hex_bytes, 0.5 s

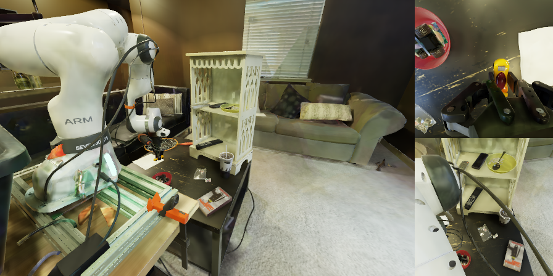R -335 578 974, -2 100 -2, -67 0 74, 27. Camera 674, 0 41 91, 100 0 0

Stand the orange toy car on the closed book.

7AF54A80080880381FFFF
